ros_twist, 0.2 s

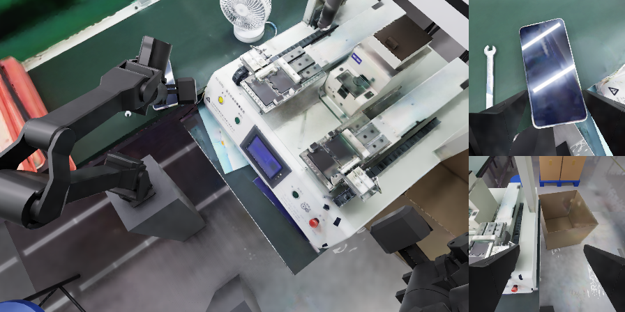R 354 -219 354, 75 -2 -66, -2 -100 0, 86. L 184 384 121, 24 41 -88, 86 -51 -1, 68. Camera 112 -43 797, 18 25 -95, 82 -58 0

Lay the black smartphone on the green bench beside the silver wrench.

right_twist: {linear: {x: 0.000, y: 0.000, z: 0.000}, angular: {x: 0.00, y: 0.00, z: 0.00}}
right_gripper: {position: 0.086}
left_twist: {linear: {x: 0.005, y: 0.057, z: -0.011}, angular: {x: 0.03, y: -0.03, z: 0.11}}
left_gripper: {position: 0.054}
